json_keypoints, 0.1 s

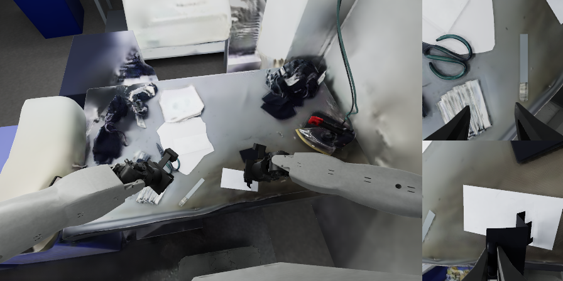R 427 -131 99, 22 30 -93, -21 -91 -34, 9. L 439 173 158, 26 -29 -92, -75 -66 -1, 43. Base. Head -8 61. Camera 170 50 886, 48 -7 -88, -14 -99 0
{"right": {"points": [400.0, -166.4, 210.9, 429.6, -117.5, 104.5, 423.4, -144.0, 94.5]}, "left": {"points": [407.1, 207.5, 268.8, 415.0, 152.0, 158.1, 462.2, 194.0, 158.4]}, "base": [0.0, 0.0, 0.000], "head": [-0.147, 1.059]}

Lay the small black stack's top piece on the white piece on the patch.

{"right": {"points": [407.3, -155.4, 189.7, 436.1, -113.7, 80.5, 431.6, -132.1, 74.1]}, "left": {"points": [406.9, 207.4, 268.8, 414.4, 151.3, 158.1, 463.0, 194.7, 158.5]}, "head": [-0.147, 1.060]}
